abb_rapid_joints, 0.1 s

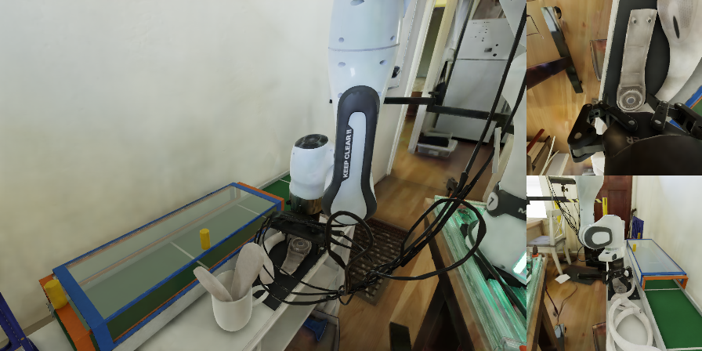R joints 23 42 -16 -143 5 184 101, 425 -18 18, 3 -19 -98, 100 -9 5, 87. Camera 318 571 514, 33 -85 -42, -93 -36 0
MoveAbsJ [22.7,42.5,-16.4,-142.6,5.4,184.4,101.3], vmax, fine, tool0;
g_MoveTo 87.4;

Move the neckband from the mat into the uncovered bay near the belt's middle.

MoveAbsJ [22.8,42.0,-16.4,-142.9,5.4,184.2,101.2], vmax, fine, tool0;
g_MoveTo 87.5;
